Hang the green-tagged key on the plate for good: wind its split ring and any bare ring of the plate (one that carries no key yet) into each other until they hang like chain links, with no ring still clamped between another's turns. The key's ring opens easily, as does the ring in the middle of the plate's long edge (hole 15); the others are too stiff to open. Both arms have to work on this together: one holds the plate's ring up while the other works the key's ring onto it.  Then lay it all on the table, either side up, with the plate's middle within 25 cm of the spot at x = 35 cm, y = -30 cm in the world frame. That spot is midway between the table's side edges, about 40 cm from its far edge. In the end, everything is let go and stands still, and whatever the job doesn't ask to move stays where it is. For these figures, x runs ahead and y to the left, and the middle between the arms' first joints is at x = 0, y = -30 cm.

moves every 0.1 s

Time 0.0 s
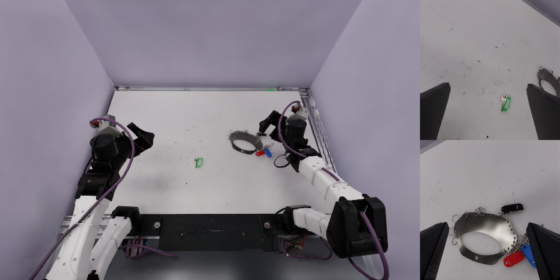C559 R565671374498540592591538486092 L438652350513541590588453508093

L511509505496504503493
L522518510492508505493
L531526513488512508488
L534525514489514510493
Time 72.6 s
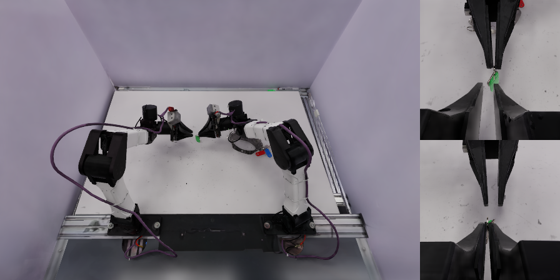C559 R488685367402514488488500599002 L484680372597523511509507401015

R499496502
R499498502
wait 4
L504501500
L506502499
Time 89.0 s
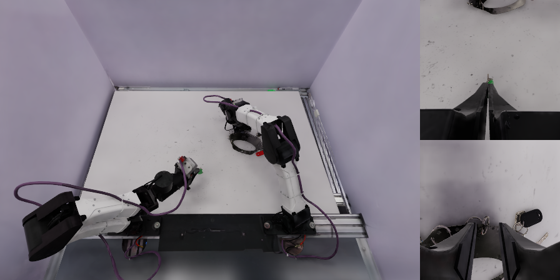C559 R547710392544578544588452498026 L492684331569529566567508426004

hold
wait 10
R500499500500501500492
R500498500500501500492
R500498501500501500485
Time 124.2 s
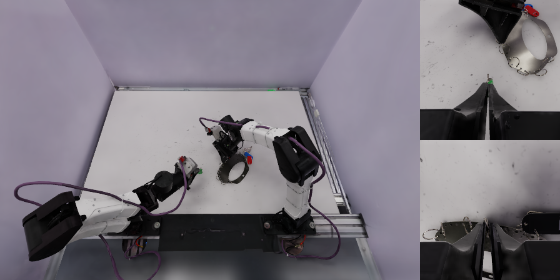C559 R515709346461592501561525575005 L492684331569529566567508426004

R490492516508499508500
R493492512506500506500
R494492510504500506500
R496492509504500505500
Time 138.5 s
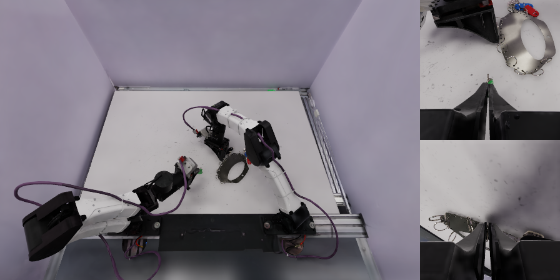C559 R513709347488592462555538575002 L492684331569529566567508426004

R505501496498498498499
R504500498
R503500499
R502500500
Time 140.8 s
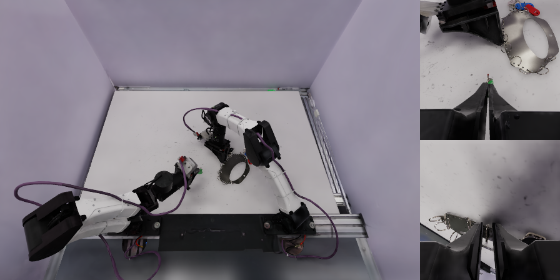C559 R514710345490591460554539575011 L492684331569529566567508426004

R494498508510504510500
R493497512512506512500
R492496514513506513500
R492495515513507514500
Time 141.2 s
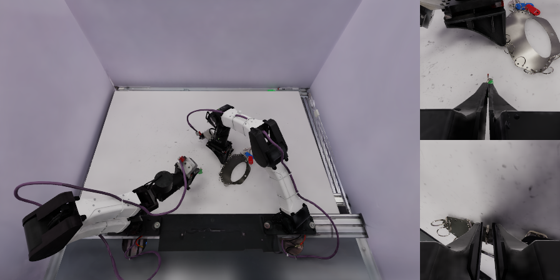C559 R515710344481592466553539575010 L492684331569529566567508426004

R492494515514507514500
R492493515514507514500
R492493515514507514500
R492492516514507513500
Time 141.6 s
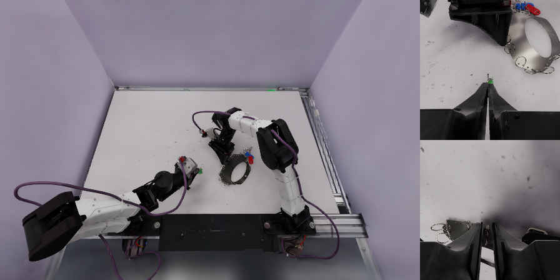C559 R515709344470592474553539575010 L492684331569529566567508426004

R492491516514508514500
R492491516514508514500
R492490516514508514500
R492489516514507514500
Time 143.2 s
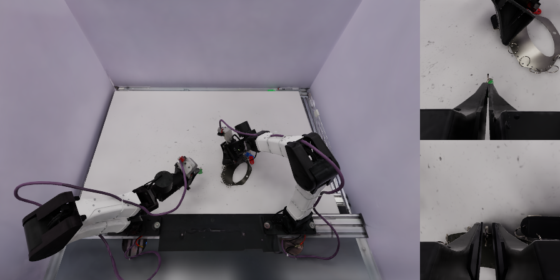C559 R515708344435576509555538574010 L492684331569529566567508426004

R493483518515507515500
R493483518515507515500
R493482518515507515500
R494482518516508515500
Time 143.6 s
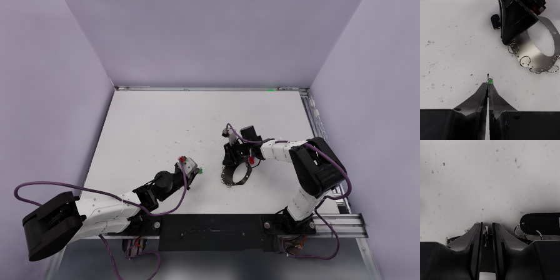C559 R515708345428566520555538574010 L492684331569529566567508426004

R494481518516508515500
R494481518517508515500
R495481518517507515500
R495480517517507515500
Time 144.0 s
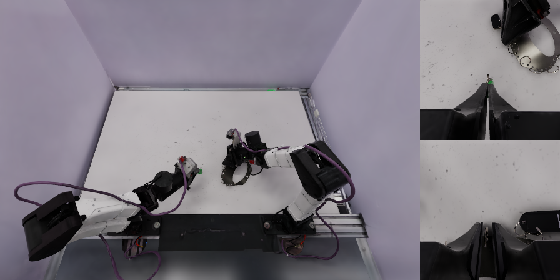C559 R515707345423556529555538574010 L492684331569529566567508426004

R496480516516508515500
R497481516516508515500
R498482515514508513500
R498484515513507512500
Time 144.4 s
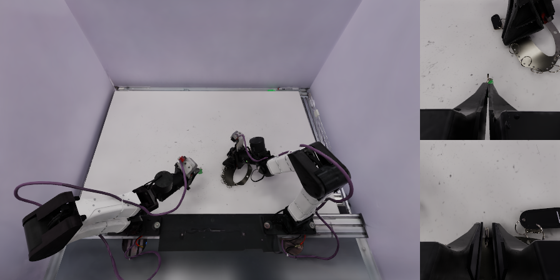C559 R515707345419546537555537574010 L492684331569529566567508426004

R499487514511506509500
R500489512509505507500
R500489511507504505500
R500490511506504504500
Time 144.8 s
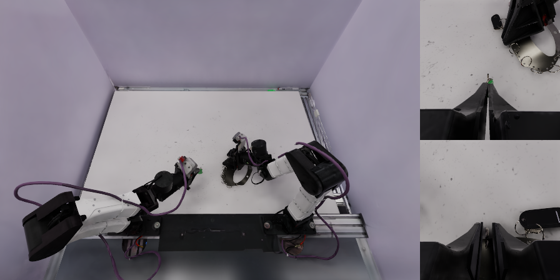C559 R515707345418542540555537575010 L492684331569529566567508426004

R500490511505504504500
R500490511506504504500
R500490511505503503500
R500490512506503503500
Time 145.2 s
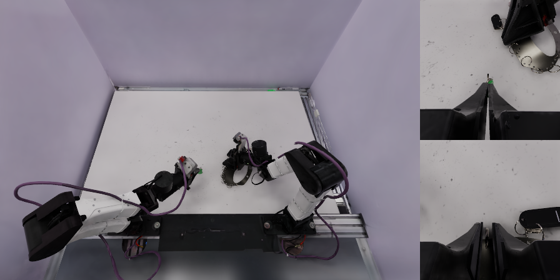C559 R515707345418541540555538574010 L492684331569529566567508426004

R500490511505503502500
R499491510505502502500
R498492507504502502500
R498494505503501501500
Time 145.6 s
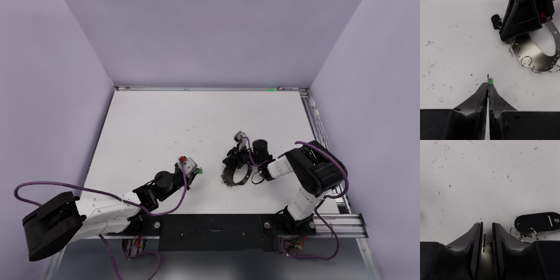C559 R515705347418538543556536574010 L492684331569529566567508426004

R499496504
R499498501
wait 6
R499498500
R498497498
R500497496
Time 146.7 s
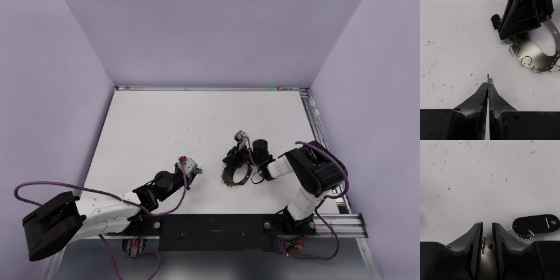C559 R515704348419538545557535574010 L492684331569529566567508426004

R503498495
R505500492
R507504489
R506506488
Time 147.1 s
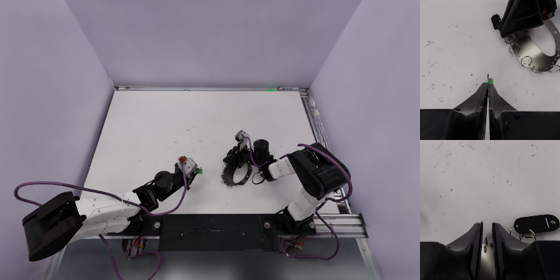C559 R516703347419537545557535574010 L492684331569529566567508426004

R506505488
R506504489
R506503490
R504503492
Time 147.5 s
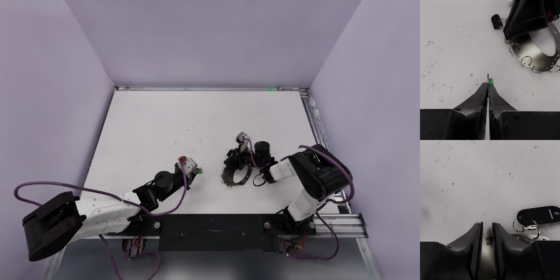C559 R517704345419538545557535574010 L492684331569529566567508426004

R503503494
R503503494
R503503494
R503503494
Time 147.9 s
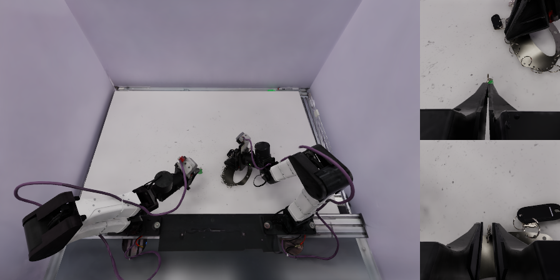C559 R517704345419538545557535574010 L492684331569529566567508426004

R502501496
R500499498
R499497500
R499498500
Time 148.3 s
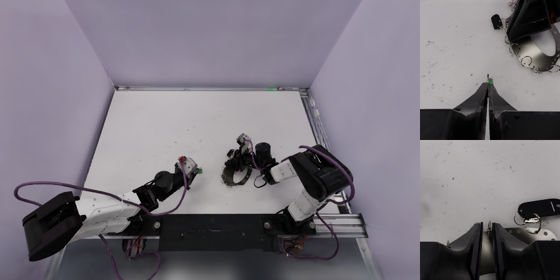C559 R517705344419538544557536574010 L492684331569529566567508426004

hold
hold
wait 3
R501501501
hold
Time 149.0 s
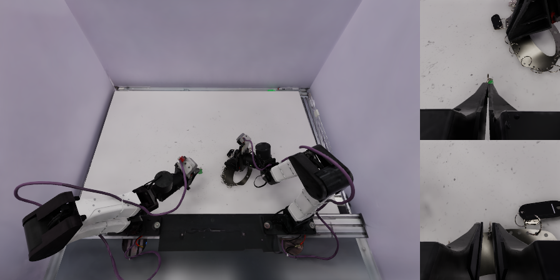C559 R517704344418537544557536574010 L492684331569529566567508426004

R501502501500500500495
R501503500500499499495
R501504498498499498494
R501507497496499497500
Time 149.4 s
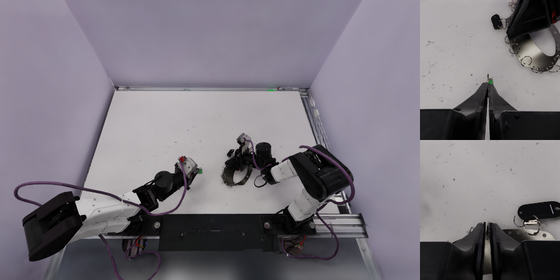C559 R518704344418537544556535575004 L492684331569529566567508426004

R502508496494498494500
R502510495491497491500
R502510495489496489497
R502510495488495487497
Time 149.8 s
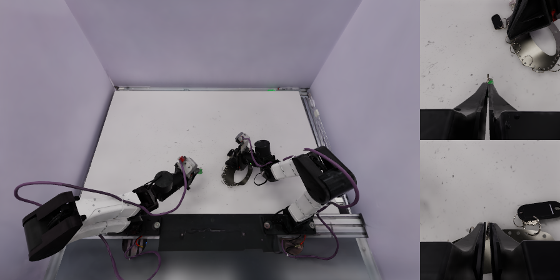C559 R518704344419543541556534575004 L492684331569529566567508426004

R501510494488494486497
R501509494488494486497
R501509493488495486497
R501509492488495486497
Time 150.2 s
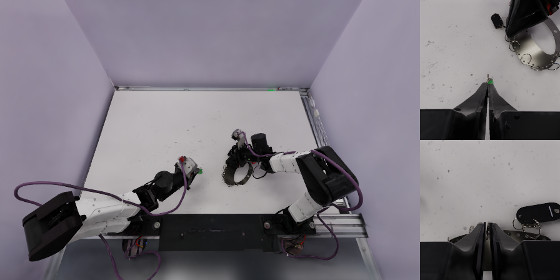C559 R518705345422553534556534575004 L492684331569529566567508426004

R501508492488494485497
R501508492488494485497
R501508492489494485497
R502510492488495485497
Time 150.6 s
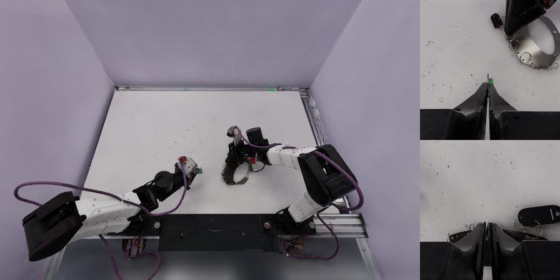C559 R518704345426563526555533576004 L492684331569529566567508426004

R502512491488495485497
R502511491487495485497
R502511491488494485497
R502510491488494484497
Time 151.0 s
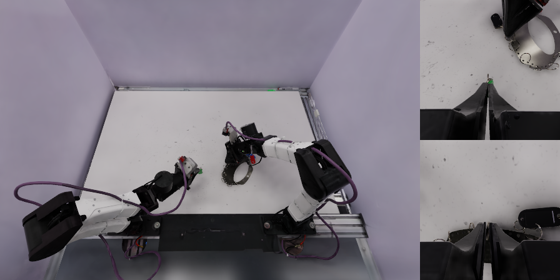C559 R517705345432571517555533577004 L492684331569529566567508426004

R503509491488494484497
R503508490488494484497
R504508490488494484497
R504508489488494484497
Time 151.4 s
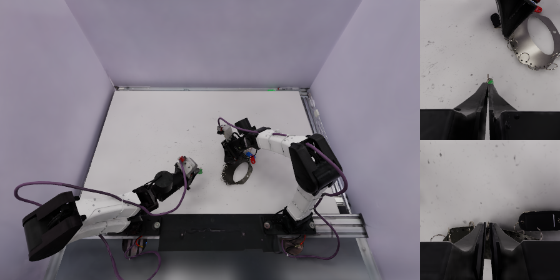C559 R517705345440579509554533577004 L492684331569529566567508426004

R505508488488494484497
R505508488488494484497
R505507488488494484497
R505507488487494484497
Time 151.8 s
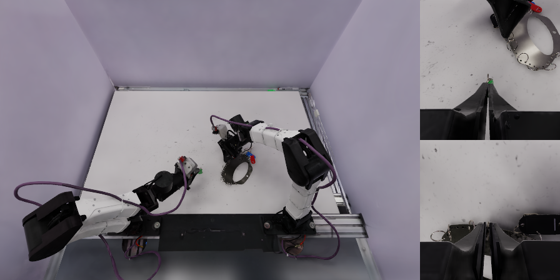C559 R517706346448585500554533578004 L492684331569529566567508426004

R506506487487494484497
R506506486487494484497
R507505486487494483497
R507505485487494483497
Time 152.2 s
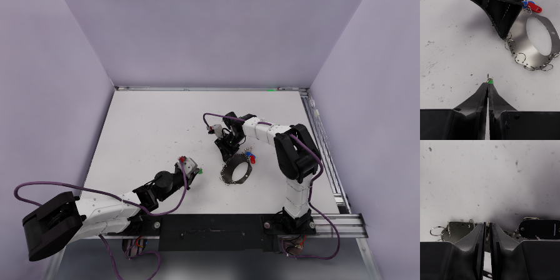C559 R516707346455589493553533578004 L492684331569529566567508426004

R508504485487494483497
R509504484487494483497
R509504484487493482497
R509504483487493482497
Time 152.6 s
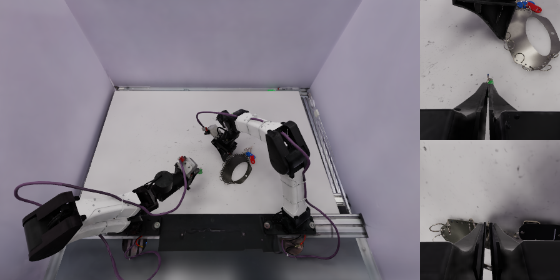C559 R516707346466593484552532579004 L492684331569529566567508426004

R510503483486493482497
R511503482486493482497
R512503482486493481497
R512503482486493481497
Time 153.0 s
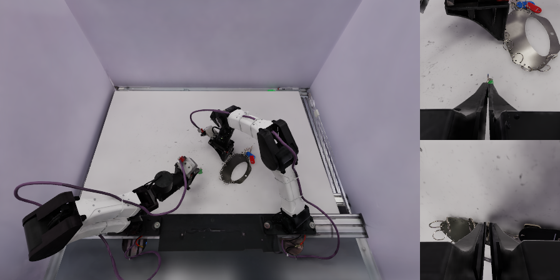C559 R515708346476594476551533579004 L492684331569529566567508426004

R512503482486493481497
R513503482486493481497
R512503482487493482497
R512503483488494483497
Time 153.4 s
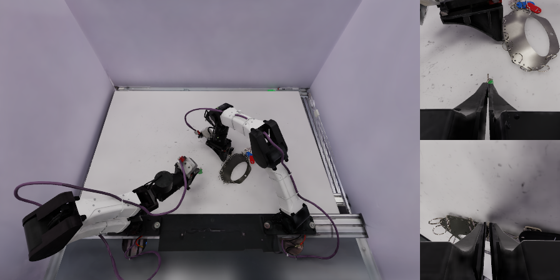C559 R515708346487594469551533579004 L492684331569529566567508426004

R511504484490495486497
R510504486491495488497
R510504486492496489497
R509504486493497490497
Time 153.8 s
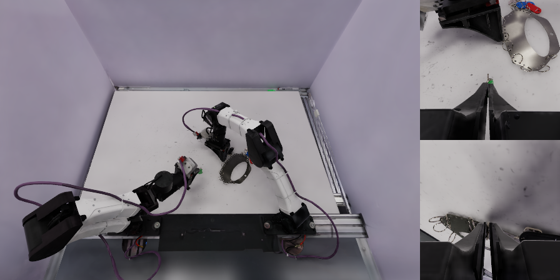C559 R515708346491594466551534579004 L492684331569529566567508426004

R509504486493497491497
R509504486494497492497
R509503486494497492497
R509504487494497492497
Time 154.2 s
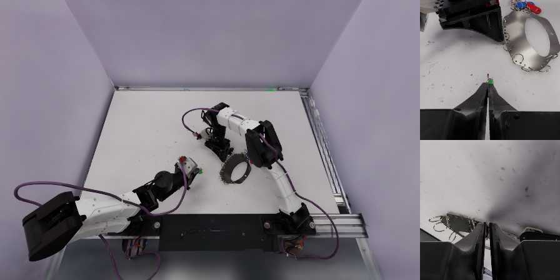C559 R515709345492593465551534579004 L492684331569529566567508426004

R508503487494498492497
R507503491495499494497
R505502495497499496497
R503502500
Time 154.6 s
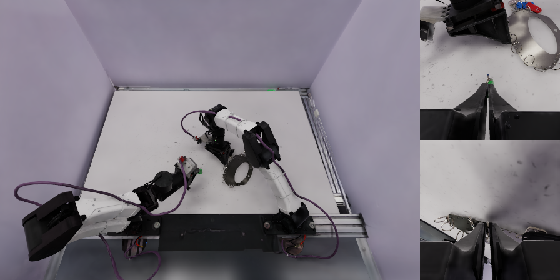C559 R517709342499591459551536578004 L492684331569529566567508426004

R501502503
R500501503
R500501503
R500501503
R500501503
R500501503
R500501503
R500501503
R500501503
R500501502
R499501502501500501514
R499501502501500501507
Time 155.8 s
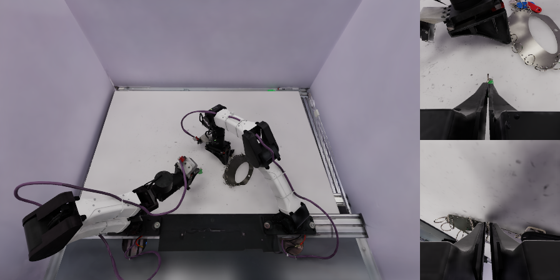C559 R517709343500592461551534579009 L492684331569529566567508426004

R499501501501500501506
R500497496
R499497495
R499497495
R499497495
R500497495
R500497495
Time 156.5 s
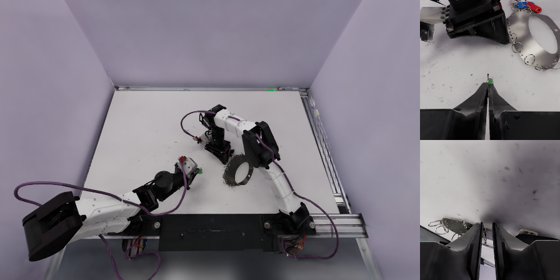C559 R517710343500593462550533580011 L492684331569529566567508426004

R501494496
R501490497
R502488499
R501485499
R501482500
R500480502
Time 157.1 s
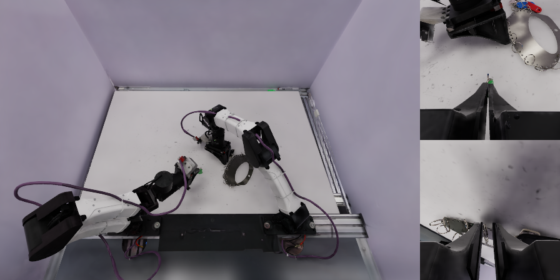C559 R517709343500592462550533580011 L492684331569529566567508426004

R499482504501501503500
R498486504502502504500
R500489502504504507500
R499489504507505511500
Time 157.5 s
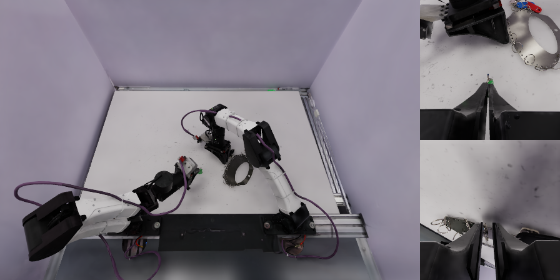C559 R518710343497592462550534579011 L492684331569529566567508426004

R498484506511506515500
R494480511515507519500
R493481511516508520500
R492484510515508521500
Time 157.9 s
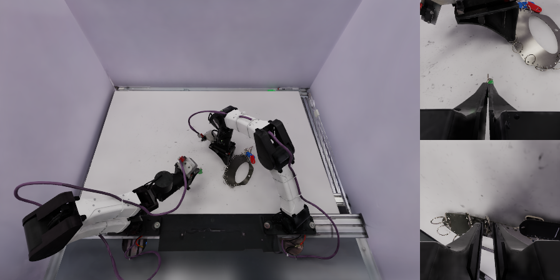C559 R519708342486594469550534580011 L492684331569529566567508426004

R492486511515509521500
R492487511515509521500
R491486512515510521500 L501500501499500499497
R490485513515510521500 L502500502
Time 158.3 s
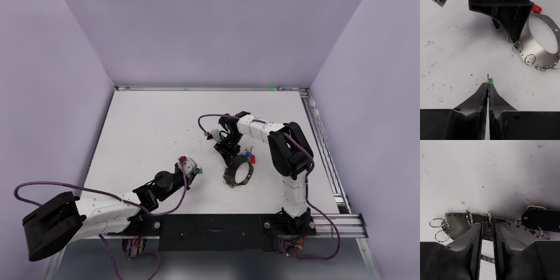C559 R521707341467593482550533580011 L492684331569529566567508426004

R489485513515510521500 L504502503496500497497
R490485513515509521500 L507502505495499495497
R490485513515509522500 L511499508493499493497
R490484514515509522500 L515496510492499491497
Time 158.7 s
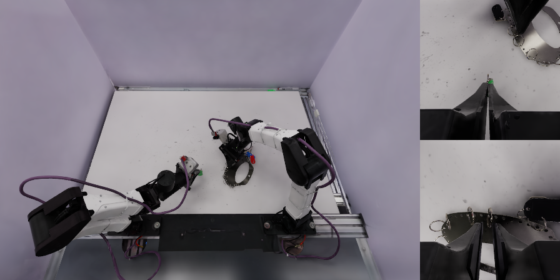C559 R522707340453588494551533580011 L493688331568534565568504426004

R489483515516509522500 L518492512491499489497
R489482515516509522500 L519490513491499487497
R489482515516509522500 L519492512491499487497
R489481515516509523500 L518493511491499488497
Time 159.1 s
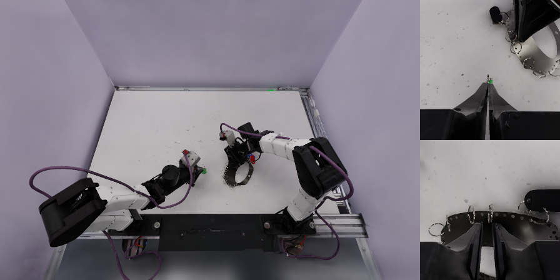C559 R522707339440580507552532579011 L496689334569536563569492428004

R490481516516509523500 L519492511491500488497
R490480517517509523500 L519491511491500488497
R490479517517508523500 L519492512491499488497
R491480516516508522500 L518494511491499488497
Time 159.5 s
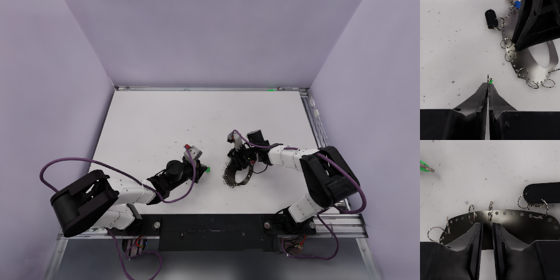C559 R522707339429567520553532579011 L500691337571537560569480430004

R491481515513506517500 L514493508493500490497
R492483514511505515500 L512492508494500491497
R494485512510505513500 L512490508495500491497
R495486510509505512500 L512491508496500492497
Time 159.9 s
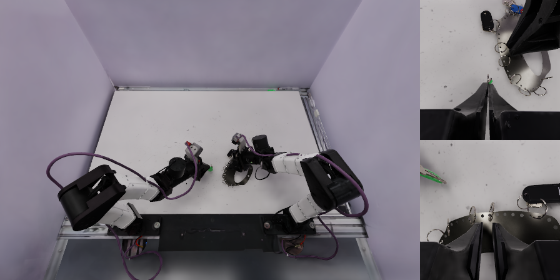C559 R522707339423557528552532579011 L502691339572537558568472433004

R497488508507504509500 L510493507497500493497
R498490506504503506500 L508493506498500494497
R499492505502503505500 L507491506499500495497
R498492505502503504500 L506490506500500495497
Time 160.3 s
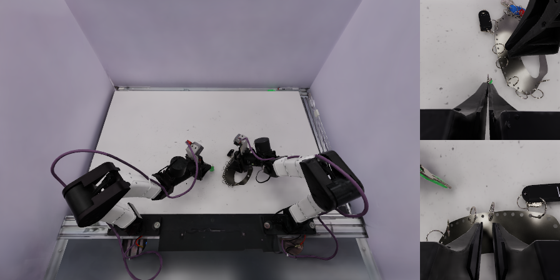C559 R522706339421553531552532579011 L504692339573538557568468434004

R498492505502502504500 L506490506500500496497
R498492505501502503500 L505492505500500496497
R498492505501502503500 L504492505500500497497
R498492505501502503500 L503494504
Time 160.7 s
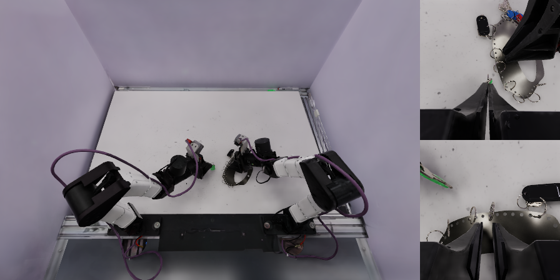C559 R522706339421553532552532579011 L504690340574536557567467434004

R498492505501502503500 L502496502
R498493505501501503500 L501498501
R499493505502501502500
R498493505502500502500
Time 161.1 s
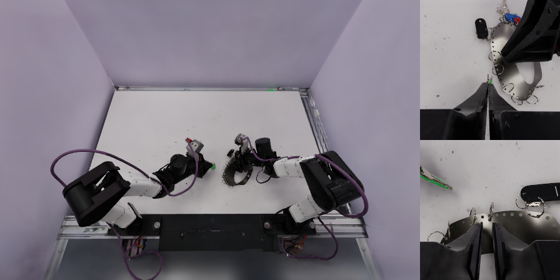C559 R522706340421552532553533578011 L505689341574535557567466434004

R498494504
R498496502
R499498502
R499498502
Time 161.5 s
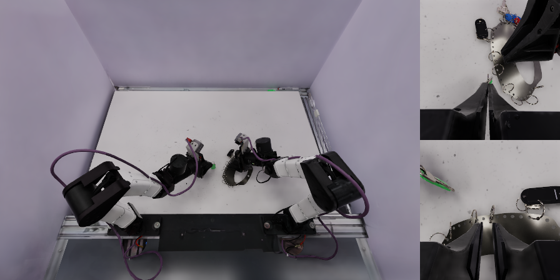C559 R521705340420550533553533578011 L505689341574535557567466434004

R499499502
R500499502
R500499502
R500499502
R499499502
R499499502
R499499502
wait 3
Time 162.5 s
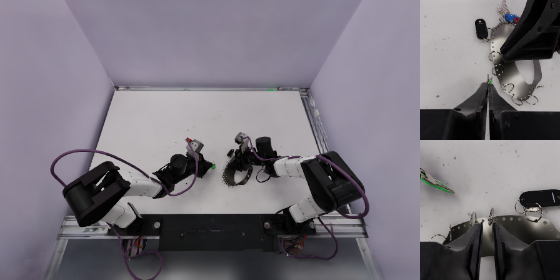C559 R521704341420550533553533578011 L505689341574535557567466434004

hold
R500502500500502499500
R500502502500503499500
R500503503500506499500
R500505505499509498500
R500507504498510498500
R499509500497510497500
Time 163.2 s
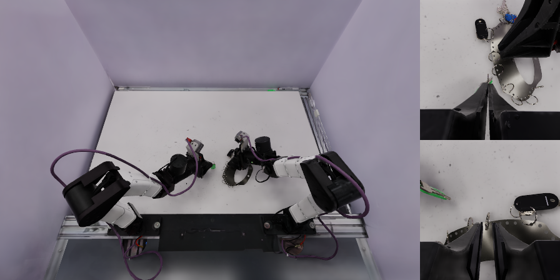C559 R520704343422550538557532576011 L505689341574535557567466434004

R500511498497508497500
R501512495497506497500
R503512495497505498500
R504512494497504498500
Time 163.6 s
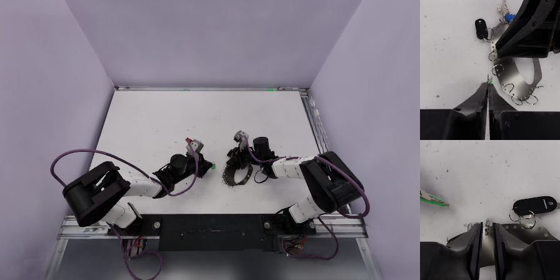C559 R519704344424550541560531574011 L505689341574535557567466434004

R504512493497503498500
R504512492496503498500
R504512492496502498500
R503511493496502498500
